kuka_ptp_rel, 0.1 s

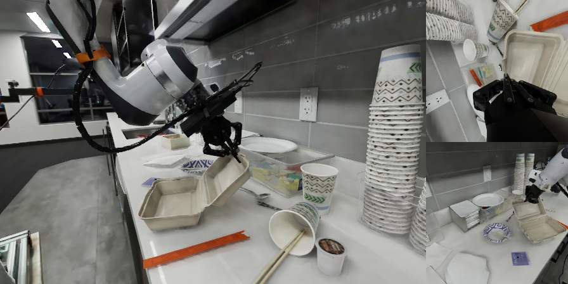R joints 1 0 -19 -141 -72 171 -6, 554 -137 139, 49 -32 -81, -67 45 -59, 1. Camera 142 -518 314, 63 74 -22, 76 -65 -3

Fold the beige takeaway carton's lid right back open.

PTP_REL {A1 -0.01, A2 0.55, A3 0.45, A4 0.24, A5 6.28, A6 -0.55, A7 -5.76}
GRIP(0.0)
